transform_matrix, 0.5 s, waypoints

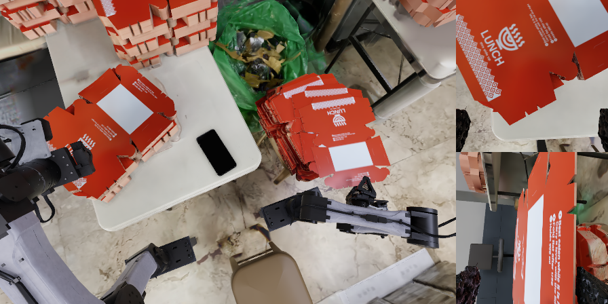R -7 -558 34, 74 -66 -16, -20 1 -98, 69. L 279 277 471, 49 1 -87, 0 -100 0, 94. Camera 42 -11 984, 25 -9 -96, -34 -94 0
right matrix: -0.644 -0.201 0.738 -0.007 -0.755 0.013 -0.655 -0.558 0.122 -0.980 -0.160 0.034; gripper: 0.069
left matrix: 0.870 0.005 0.493 0.279 0.002 -1.000 0.006 0.277 0.493 -0.004 -0.870 0.471; gripper: 0.094

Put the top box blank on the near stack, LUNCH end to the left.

right matrix: -0.646 -0.192 0.739 -0.001 -0.759 0.053 -0.649 -0.546 0.085 -0.980 -0.180 0.026; gripper: 0.070
left matrix: 0.870 0.005 0.493 0.279 0.002 -1.000 0.005 0.277 0.493 -0.004 -0.870 0.471
